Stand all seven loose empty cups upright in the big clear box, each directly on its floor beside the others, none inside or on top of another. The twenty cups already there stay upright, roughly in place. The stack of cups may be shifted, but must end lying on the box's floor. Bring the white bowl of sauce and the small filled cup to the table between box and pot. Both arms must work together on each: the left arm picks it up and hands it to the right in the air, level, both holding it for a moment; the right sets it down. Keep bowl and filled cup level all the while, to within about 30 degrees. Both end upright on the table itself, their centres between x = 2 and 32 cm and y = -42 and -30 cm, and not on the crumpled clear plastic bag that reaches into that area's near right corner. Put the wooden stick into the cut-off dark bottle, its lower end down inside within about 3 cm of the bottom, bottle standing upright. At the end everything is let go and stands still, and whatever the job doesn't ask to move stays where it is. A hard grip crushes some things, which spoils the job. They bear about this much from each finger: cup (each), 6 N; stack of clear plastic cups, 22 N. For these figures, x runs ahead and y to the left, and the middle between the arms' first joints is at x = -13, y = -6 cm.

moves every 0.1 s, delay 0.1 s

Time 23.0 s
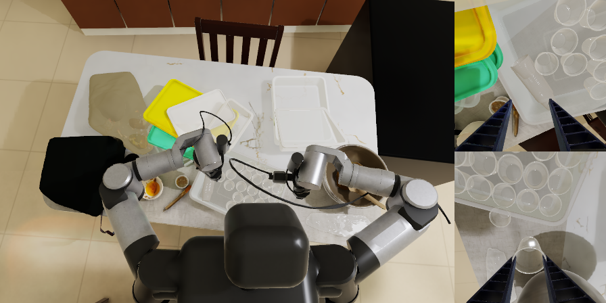C571 R557768305501600500520500598040e611685283 L471773318500600501575501434055e417697290

R437503498500520501500 L442500488
R438502498501521500500 L442500489
R439503498501521500500 L441501488
R438503497500520500500 L441501488
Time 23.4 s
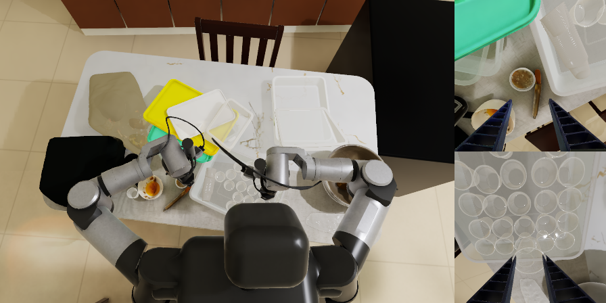C571 R531770303500600500551500586040e590694296 L446773314500600500573500432055e399690276

R439503498500521499500 L441500488500501500500
R442504498500521499500e444499514 L441500489
R446504498500520500500e448496509 L441500489
R455508500501517500500 L443503490
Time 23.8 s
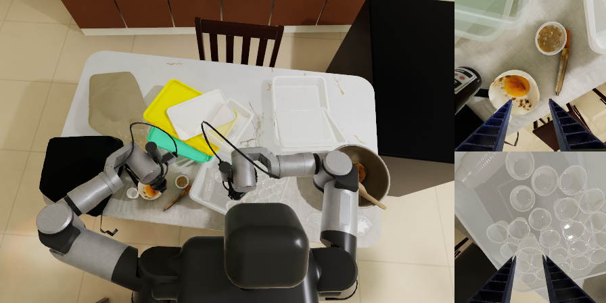C571 R506771301500600500576500566040e568698302 L421773308500600500572500430055e389682261

R463512499501515500500 L446505491e491486473
R475513499500511500500 L455509492e494493480
R482513500500507500500 L463511494500499500500
R492508501500504500500 L473511495
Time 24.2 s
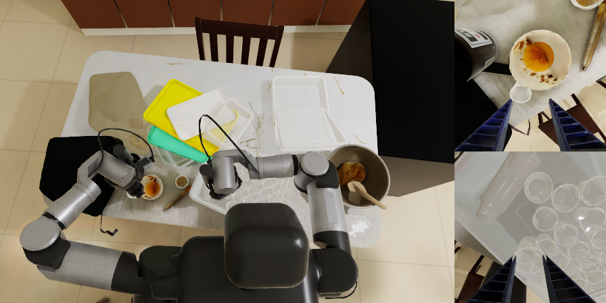C571 R495776301500600500586500552040e557699302 L403776305500600501572500430055e386677252

R498503499e496494501 L479511496
Re499492502 L490507498
R500499502 L497502499
hold
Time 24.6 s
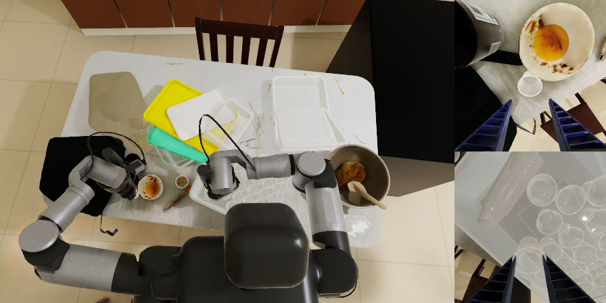C571 R494777300500600500586500551040e555699302 L397779304500600500572500431055e386677251

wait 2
R499510500500499500500 L500509500
R499520500500498500500 L500517500
R500525498 L500523499
R500525498 L499524500
